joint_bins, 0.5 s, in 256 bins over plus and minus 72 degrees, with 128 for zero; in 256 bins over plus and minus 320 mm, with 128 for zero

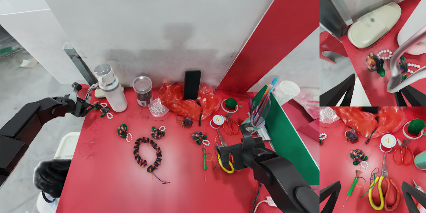R joints 26 32 16 -120 -21 -13 46, 360 -230 148, 59 16 -79, 26 -97 0, 99. L joints 18 -38 -21 54 30 -35 -25, 578 383 65, 54 -30 -79, -49 -87 0, 59. Torso joints 20. Base. Camera 223 20 662, 50 1 -87, 1 -100 -1

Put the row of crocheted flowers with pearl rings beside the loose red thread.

128 128 128 128 128 128 128 255 131 130 126 122 123 127 133 154 128 128 128 128
